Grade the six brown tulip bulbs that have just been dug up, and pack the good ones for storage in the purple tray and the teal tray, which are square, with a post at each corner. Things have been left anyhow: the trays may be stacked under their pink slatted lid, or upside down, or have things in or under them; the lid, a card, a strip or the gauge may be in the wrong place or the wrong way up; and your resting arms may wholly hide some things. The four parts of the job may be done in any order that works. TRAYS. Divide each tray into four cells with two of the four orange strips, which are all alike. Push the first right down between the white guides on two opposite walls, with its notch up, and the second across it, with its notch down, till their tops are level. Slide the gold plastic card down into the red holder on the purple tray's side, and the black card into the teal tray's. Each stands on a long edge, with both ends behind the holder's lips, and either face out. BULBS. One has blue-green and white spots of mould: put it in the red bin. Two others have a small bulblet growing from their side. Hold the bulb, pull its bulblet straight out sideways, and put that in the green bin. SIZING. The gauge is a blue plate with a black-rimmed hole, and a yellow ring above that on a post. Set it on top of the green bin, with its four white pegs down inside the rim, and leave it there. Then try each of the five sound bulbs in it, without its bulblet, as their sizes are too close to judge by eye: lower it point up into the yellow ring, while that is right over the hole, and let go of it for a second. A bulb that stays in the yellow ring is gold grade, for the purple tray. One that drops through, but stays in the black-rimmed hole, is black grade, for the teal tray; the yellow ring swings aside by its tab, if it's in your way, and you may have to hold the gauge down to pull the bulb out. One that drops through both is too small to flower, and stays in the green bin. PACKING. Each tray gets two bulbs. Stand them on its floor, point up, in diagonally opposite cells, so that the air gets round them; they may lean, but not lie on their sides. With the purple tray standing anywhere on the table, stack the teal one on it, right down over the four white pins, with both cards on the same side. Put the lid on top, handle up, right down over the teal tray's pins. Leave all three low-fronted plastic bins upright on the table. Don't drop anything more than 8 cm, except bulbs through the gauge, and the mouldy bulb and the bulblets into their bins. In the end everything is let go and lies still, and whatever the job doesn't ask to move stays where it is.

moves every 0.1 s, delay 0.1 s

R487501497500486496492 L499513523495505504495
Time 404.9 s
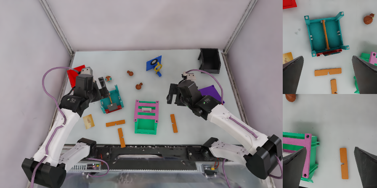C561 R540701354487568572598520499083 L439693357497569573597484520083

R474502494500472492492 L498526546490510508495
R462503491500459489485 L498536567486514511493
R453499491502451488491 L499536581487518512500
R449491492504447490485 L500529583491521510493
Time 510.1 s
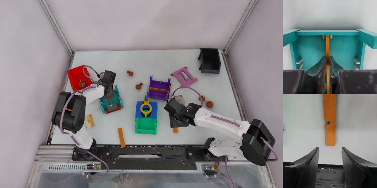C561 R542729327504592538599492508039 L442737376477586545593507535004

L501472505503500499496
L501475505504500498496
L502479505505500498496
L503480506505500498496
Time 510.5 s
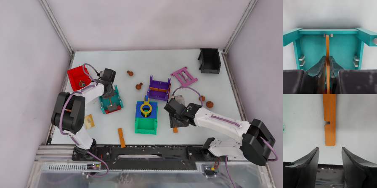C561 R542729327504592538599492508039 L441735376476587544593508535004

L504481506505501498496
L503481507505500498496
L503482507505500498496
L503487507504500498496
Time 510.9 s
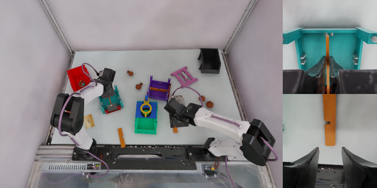C561 R542729327504592538599492508039 L441732376476586545593507535004

L502495504
hold
L501503499
L501502500
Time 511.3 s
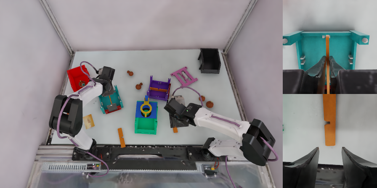C561 R542729327504592538599492508039 L442729377477585548593505535004

L501502499
L501502500
L501503499
L501502500
L501502499
L501502500
L501502499
L501502500
L501502500
L500502500
L500502500
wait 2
L500485500
L500467500
L501452500
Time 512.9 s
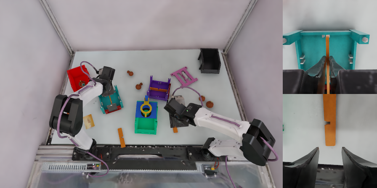C561 R542729327504592538599493508039 L442729377477585547594506535004

L502444499
L514447497500502500496
L526451496500503500496
L549464500499505500496
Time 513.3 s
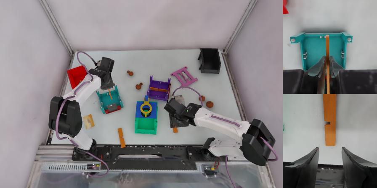C561 R542729327504592538599493508039 L443716381478585548594505535004

L562477503498506501496
L571494507496506503496
L572504509496505504496
L572507511497505504496
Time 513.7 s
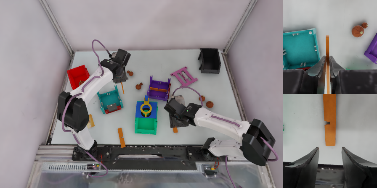C561 R542729327504592538599493508039 L464705384486584552597501524004

L571506513499506503496
L571508515500508503496
L571512515500509503496
L568521514500512503496
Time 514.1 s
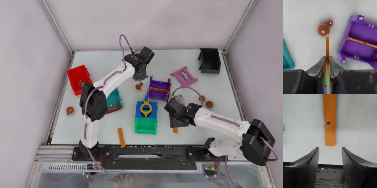C561 R542729327504592538599493508039 L494708391493585551599502511004

L564528513500514503496
L550537508499516504496
L541540507499519504496
L526543503499517503496
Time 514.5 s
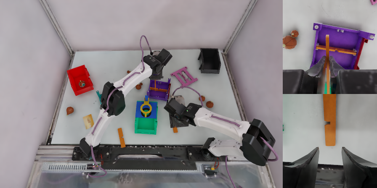C561 R542729327504592538599493508039 L515718396499585552600503498004

L519541504501515501496
L513526504503511499496
L509514503503507498496
L509500504503505497496
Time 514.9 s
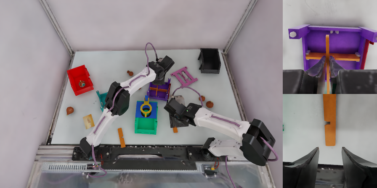C561 R542729327504592538599493508039 L519731396502587549599506485004

L508494504504503497496
L505494502503502498496
L503495501502502499496
L502495500
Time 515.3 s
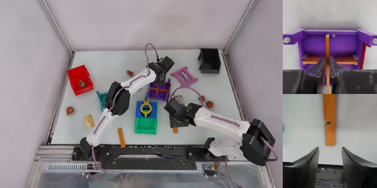C561 R542729327504592538599493508039 L521732397505586551598505483004

L501495499
L501495499
L501495498
L500495499
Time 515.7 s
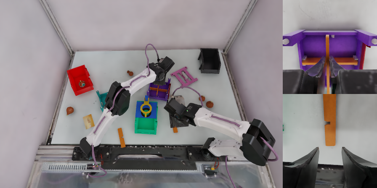C561 R542729327504592538599493508039 L521732397505586551598505482004

L500494499
L500493500
L500493501
L500493501
